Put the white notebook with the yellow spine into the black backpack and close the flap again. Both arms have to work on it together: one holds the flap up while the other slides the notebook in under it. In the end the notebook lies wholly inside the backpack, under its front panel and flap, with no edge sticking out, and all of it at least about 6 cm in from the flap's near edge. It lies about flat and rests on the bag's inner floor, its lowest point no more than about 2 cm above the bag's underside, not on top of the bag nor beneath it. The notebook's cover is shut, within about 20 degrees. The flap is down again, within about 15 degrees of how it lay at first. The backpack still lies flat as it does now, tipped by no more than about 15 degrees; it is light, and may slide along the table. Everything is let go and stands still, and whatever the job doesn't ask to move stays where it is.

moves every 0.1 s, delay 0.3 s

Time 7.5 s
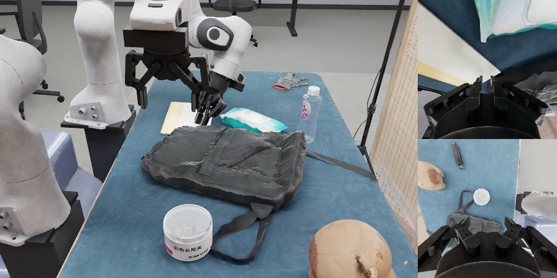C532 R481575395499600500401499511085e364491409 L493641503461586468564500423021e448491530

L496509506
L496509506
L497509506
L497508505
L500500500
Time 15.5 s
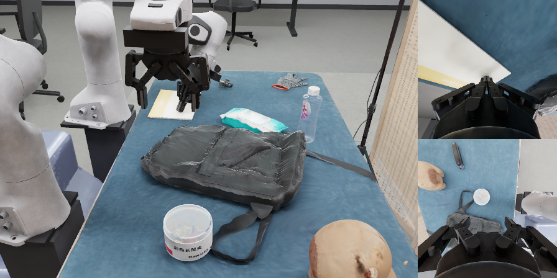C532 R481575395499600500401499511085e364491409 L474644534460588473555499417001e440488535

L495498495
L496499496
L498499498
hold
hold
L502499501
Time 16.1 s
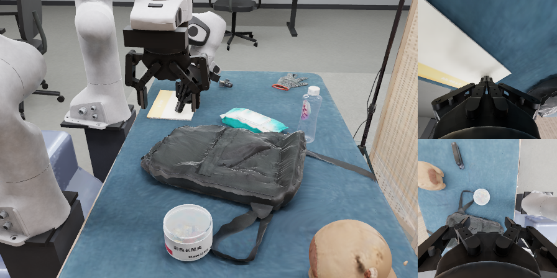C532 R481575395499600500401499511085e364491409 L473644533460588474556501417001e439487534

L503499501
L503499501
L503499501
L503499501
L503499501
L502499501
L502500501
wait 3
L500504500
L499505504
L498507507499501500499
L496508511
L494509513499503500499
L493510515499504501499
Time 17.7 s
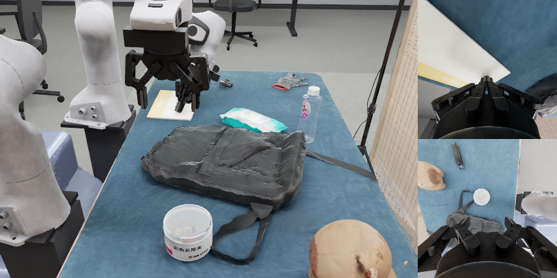C532 R481575395499600500401499511085e364491409 L473644533461588474556501417001e438487534

L492511516499504501499
L491512519500504501499
L490512521500505501499
L489512523500505501499
L489512526500505501499
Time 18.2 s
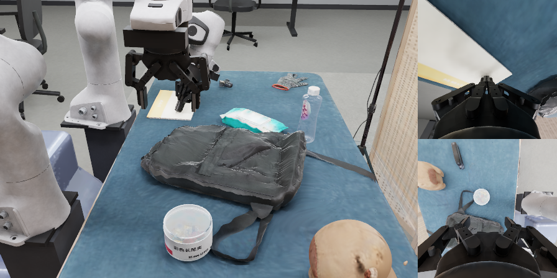C532 R481575395499600500401499511085e364491409 L473644534461588474556500417001e439487535

L488512528500505502499
L487512528501505502499
L487513528501505502499
L487513526500505502499
L486513527500505502499
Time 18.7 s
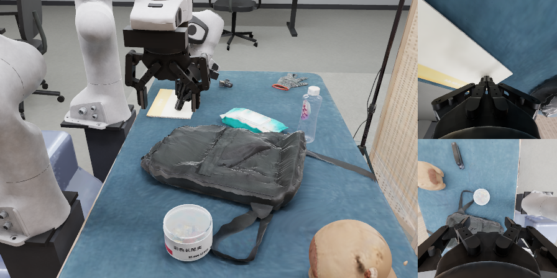C532 R481575395499600500401499511085e364491409 L472644538461589475554499416001e438487535

L486514527500505502499
L485514527500505502499
L485514527500505502499
L485513527500505502499
L484513527500505502499
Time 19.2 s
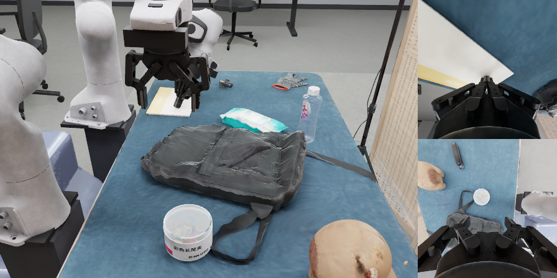C532 R481575395499600500401499511085e364491409 L471644543461589476552499414001e438487537

L484512527500505502499
L484513527500505503499
L483513526500505503499
L483513525500505503499
L483513525500505503499
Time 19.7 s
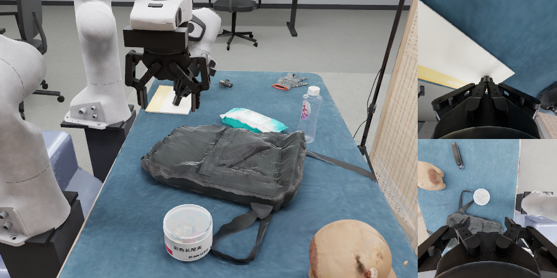C532 R481575395499600500401499511085e364491409 L469644547461589477549499413001e438487538

L483513525500505503499
L482512525500505502499
L482512525500505502499
L481512525500505502499
L481512524500505502499
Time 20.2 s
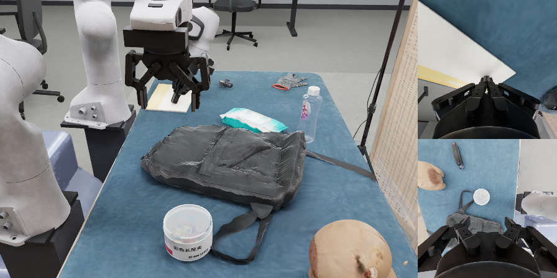C532 R481575395499600500401499511085e364491409 L467644552460589479547500412001e437487539

L483512520499504503499
L482512520499504503499
L481513520500504503499
L479513522500505503499
L478513522500505503499
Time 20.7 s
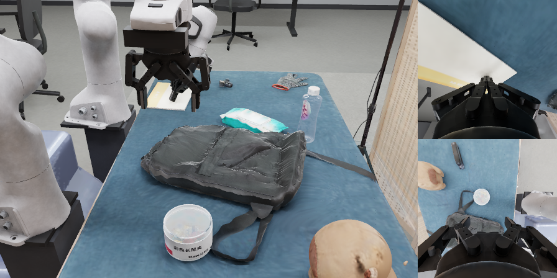C532 R481575395499600500401499511085e364491409 L465644556460589479545500411001e437487540

L480514519499504502499
L479513519499504502499
L478515519499504502499
L477514520500505503499
L475515520500505503499
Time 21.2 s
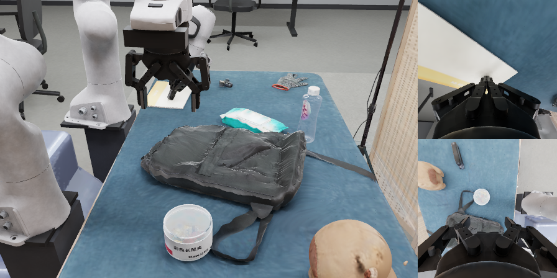C532 R481575395499600500401499511085e364491409 L464644560459589480543500410001e436487541

L477515518500504503499
L477515518499504502499
L476513518499504502499
L475513520500505502499
L474512520500505503499
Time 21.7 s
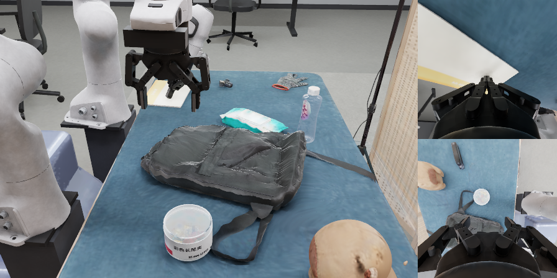C532 R481575395499600500401499511085e364491409 L462644563459589481541500409001e436487542

L476513516500504502499
L476513515499504502499
L475514515499504502499
L473514516499504502499
L473513516499504502499
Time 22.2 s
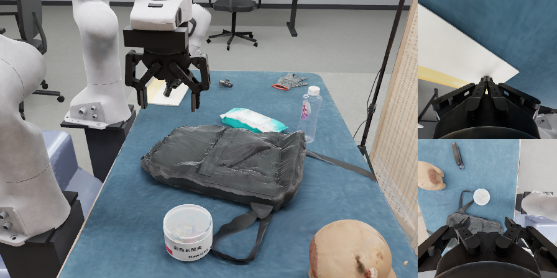C532 R481575395499600500401499511085e364491409 L459644567458589482540500408001e435487543

L474513515499504502499
L474512514500504502499
L474512514500504502499
L475511513499504502499
L476511511499504502499
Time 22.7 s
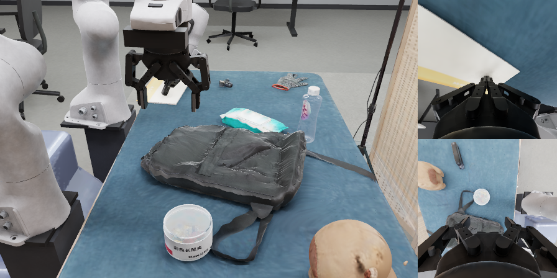C532 R481575395499600500401499511085e364491409 L457644570458589483538500407001e434487544

L478511509499503502499
L480511507499503502499
L481511506499503502499
L500500500500500500499
hold
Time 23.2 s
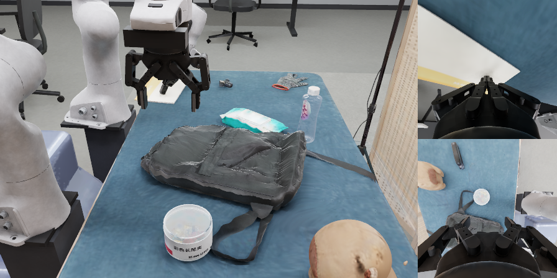C532 R481575395499600500401499511085e364491409 L455644572457589484537500407001e434487544

hold
hold
hold
hold
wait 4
R500503515500502500500 L501489502499497497499
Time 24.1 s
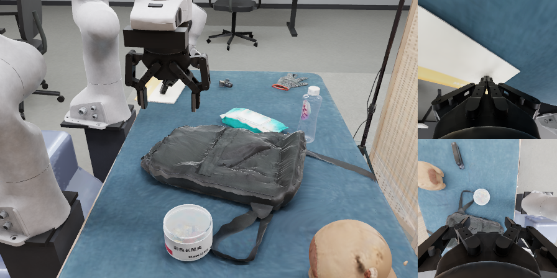C532 R481575395499600500401499511085e364491409 L455644572457589484537501407001e434487544

R501506529500503500500 L503478504498493494499
R501508544500505500500 L504468505497491491499
R501509541500504500500 L502469504497493492499
R501510543500505499500 L498475502497493491514
R501512543501505498500 L495483498496493490506
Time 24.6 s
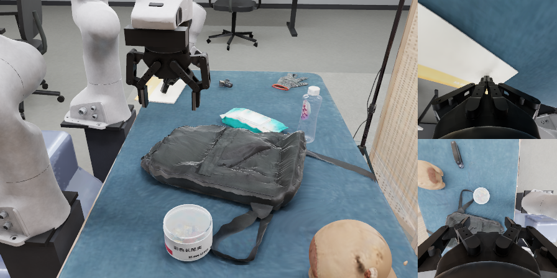C532 R481576398498600499401498512085e364491409 L456643573461590482541499409001e431487544

R502513547501506498500 L492490494495492489500
R502512539501505498500 L491494493495494491495
R501513541500505498493 L492496494496493490506
R502514543500506498493 L493496495497493489506
R501515548500506497500 L494496496497492488505
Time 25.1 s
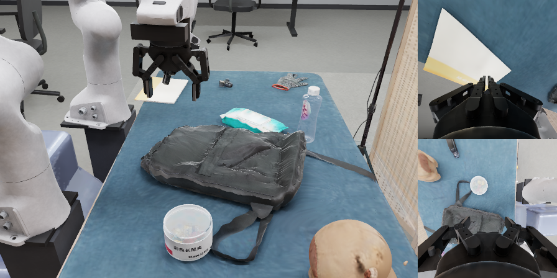C532 R481578414499600499401499516085e364491409 L458635575473593475551492415007e420484539

R501513540501505498500 L494497496497494489500
R501515540501504498500 L493497496497493488507
R501516541501505497500 L492497495497492487506
R501518545501505497500 L492497495497490487506
R498520548500505496495 L490497495497489485506
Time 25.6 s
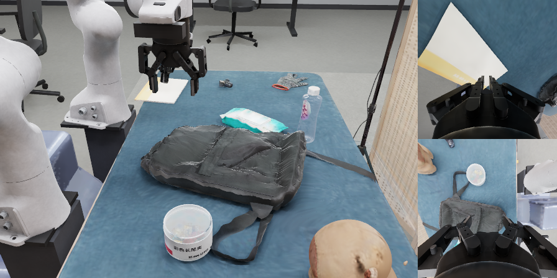C532 R480582429501600498402501520078e365491410 L457634575487594470559483421014e414484537

R497521549500504496495 L489496494497488484506
R497519542500504497500 L489497494497490485500
R496521540500504496500 L487497493497488484507
R496523539500504495500 L485496493497486482507
R495527536500504494500 L481497493496484480511
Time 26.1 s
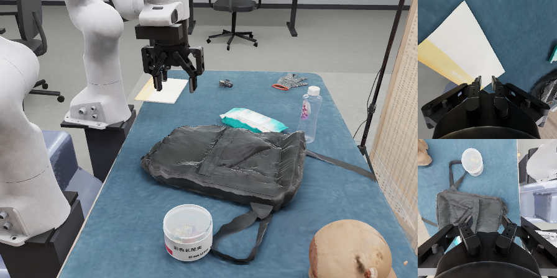C532 R480587444505600496403505524073e368490411 L454633575506594465568471432026e407484535

R492529533500503494500 L478497494494483480506
R494522523501502496500 L482498492498489486505e547497474
R493522517500502495493 L479498491498489486507e558498481
R492523513500502494493 L476499490498488485507e566499492
R490527512498500491492 L469500489496484482513e562501507
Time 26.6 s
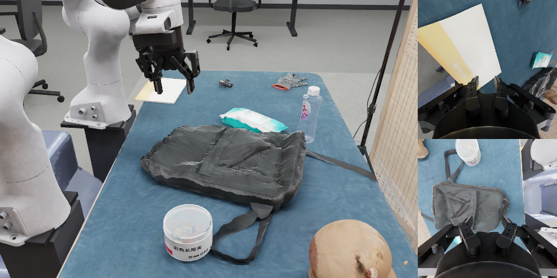C532 R478595456511599494404512526073e370489413 L448632575532587464572452450040e404484529

R487530512497499489500 L460501488495480477506e543501522
R486529510496498488494 L455501488494478475510e521501534
R487525506495498489500 L456501488495478475506e501500542
R490520503495498490500 L462500489496480476506e484500545
R494514501496498491500 L473500492497485480500
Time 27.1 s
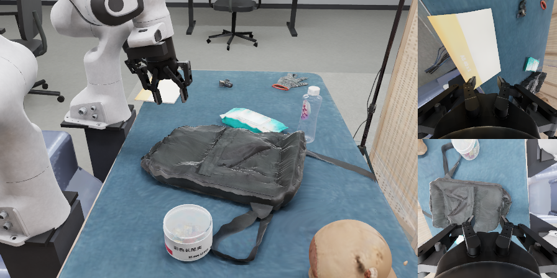C532 R475603461519598492405521525062e370489415 L441631574546582467573443461053e417483525

R497512500497498491500 L488500494498493487500
R498510499497499491500 L498499497498500492500
R499509498497499491500 L501498499499503495500
R500508497496499491500 L502497499499504496500
R501507496496499492500 L501498498499504496500
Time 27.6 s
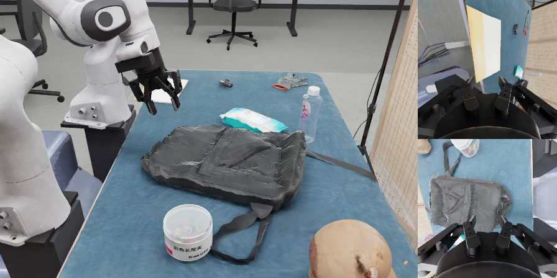C532 R470610463528595488407530520058e368490417 L428631572568570478567429479059e416483534

R501507496497499492500 L501498497499503496500
R502506496497499492500 L500499498499503497500
R503504496498500494500
R504501496499500495500
R506499497499500496500
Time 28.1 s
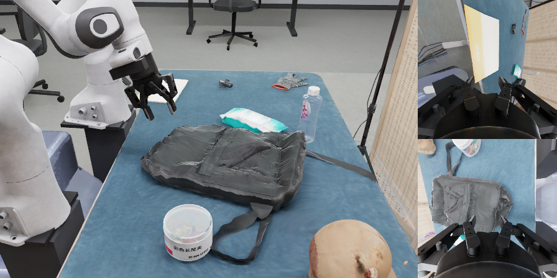C532 R468614464535593486409537517058e366492419 L429631572569568476565427479059e415483536

R506499498500500496500
R505499498499500496500
R505499498499501497500
R504500497
R503499498
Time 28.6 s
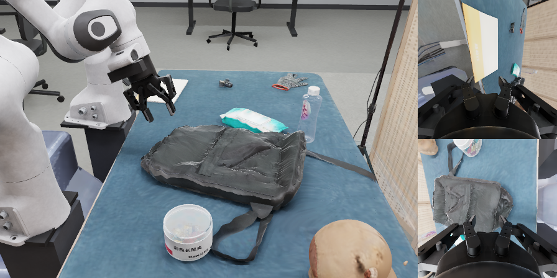C532 R468615463537592485409539516058e365492420 L429631571570567475563425478059e413484538

hold
hold
hold
hold
hold
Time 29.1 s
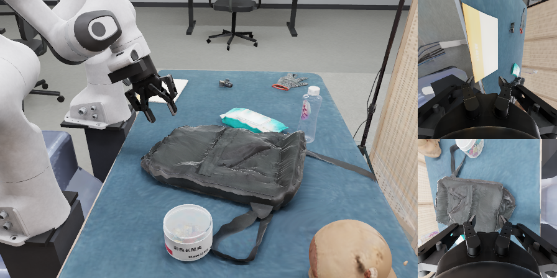C532 R469614463539591484410541516058e364493421 L429631571570567475563425478059e413484538

R496515501497498495500 L491507499498500494500
R492529502494497489500 L481514498496499487500
R490531502493497489500 L479516499496499485500
R494535499492497487500 L480524500493498479500
R502533499491497484500 L483529500492499475500
R512530497493498487500 L489532499490499472500
R518526494495499492500 L492535499490499470500
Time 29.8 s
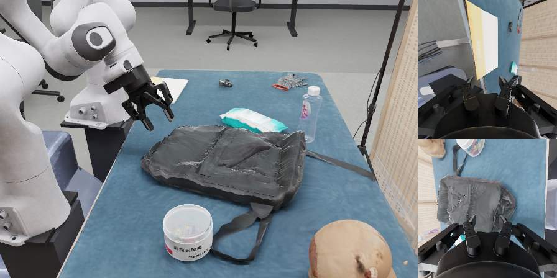C532 R467622463548586480414550511058e363496428 L424632570575561474557421480059e405486545

R523517495498500496500 L504536498489499469500
R523511499 L513536497490500469500
R520505502 L526531494491500473491e446579556
R517500504 L534525492493500477491e461570546
R512488506501499499494 L534518493495500483483
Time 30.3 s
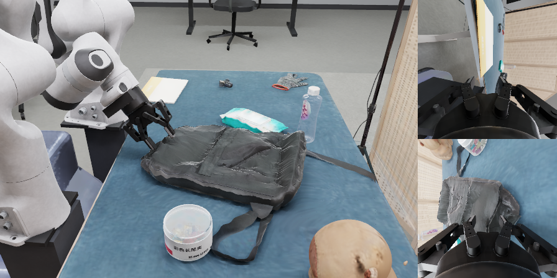C532 R469633460558578475421561505058e361505445 L421639569589533469531406489059e380501566

R509477506500499499494 L532512496496499488488
R509465505502500501489 L523507502498498492470
R509458501503502503493 L515504506499498496479
R510458495506505507489 L509502508500498498463
R510463492508507511493 L507501509501498499473
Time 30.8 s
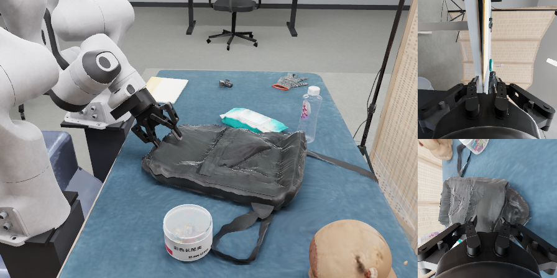C532 R474632459558578476421561507051e364505448 L430646563594508466508400498038e368520579

R511472489511508515489 L507500508501498499483
R512480489512509518494 L507499508500498498493
R512487491513509520490 L510491506500501499494
R512492494513510521494 L513482506500503500494
R510496498512508521490 L519470505500508501494
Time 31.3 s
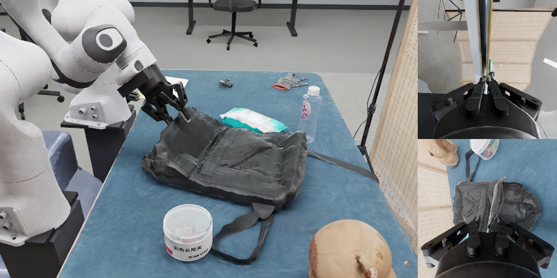C532 R482615456555581478421559519033e364498435 L432646564594507466506400498006e367521581

R508499501511507521500 L523460505500512503494
R506501504510505519500 L524456503500514504494
R507503504511503522500 L527455499500517506494
R509505504512502526500 L529457495500519507494
R510506504513500529494 L533460491500521508494
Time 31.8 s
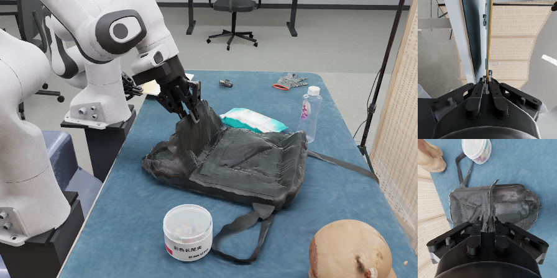C532 R489610451538591484417541536022e376490426 L436640566591505459504400497006e372517581

R511507506514499531494 L535462488501523508494e562458480
R508506509514498529481 L536464486501525509494e562462479
R506505511513497527484 L535465484501526509494
R506502510512497522488 L534468484501527509494
R507499509511497519493 L532470483501526508494
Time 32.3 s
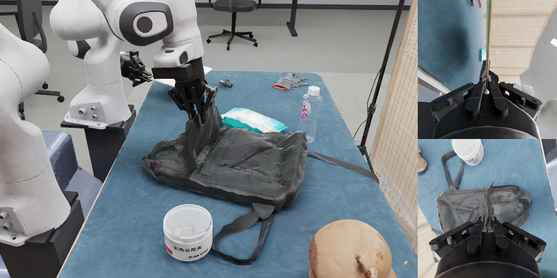C532 R493610447514599492412516544013e391485420 L446626565576509436507400495006e389504578

R508488502510497517493 L527475485501524508494
R509477494510498516493 L523479487501522507494
R509473490509498515493 L517484491501519506494
R510467486509498513493 L512488491501518506494
R510463485509498512493 L509490491500518506494
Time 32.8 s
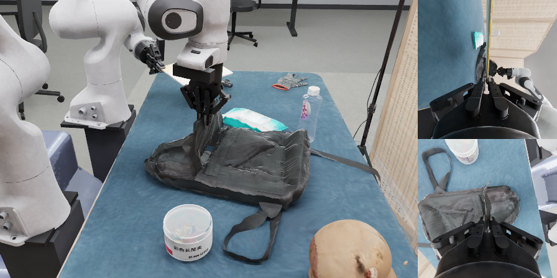C532 R497609446493600500410494544007e404484416 L459615559549514414512401490006e407496573

R510460485509498511493 L508490491500518506494
R506469492508498509493 L505493494500514504494
R502481499508497507493 L504494492500517505494
R498491505507497505493 L503494489499520505494
R495496508506497505493 L500496484499524506494
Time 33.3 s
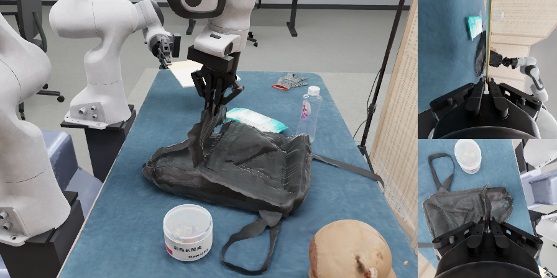C532 R501597438483598504412483545007e405484414 L464611556528517405515402487006e414495571

R495497508506497505493 L499498481498527506494
R495497508506497505493 L496501476498528507494
R496498508506497504493 L494502473498529507494e525510510
R499498507505498503493 L491502469498528507494e527508507
R500499505503499501493 L490502466498529506494
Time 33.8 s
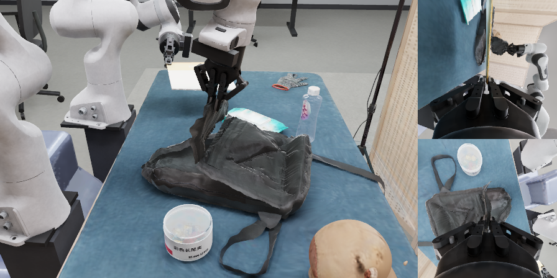C532 R502594437481598505412480544007e406484413 L464609550501518402516403482006e420495570

R501500504 L487502462499529506494
R501500503 L486502459499529506494
R501500502 L484503455500526506494
L483503453500524506494
L484504461501519505494
